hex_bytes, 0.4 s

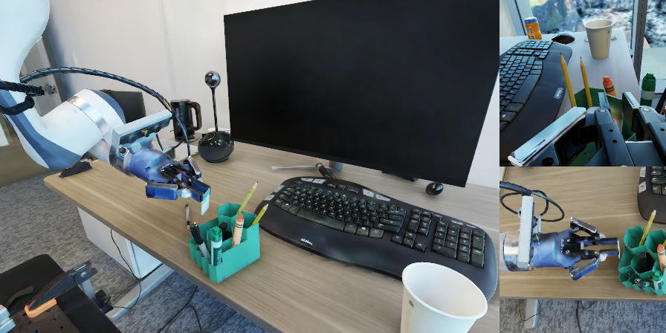R -106 247 471, 84 26 -48, -51 8 -86, 21. Camera 388, -2 38 92, 100 4 0

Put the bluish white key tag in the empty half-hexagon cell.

7857F4823800800800FFF
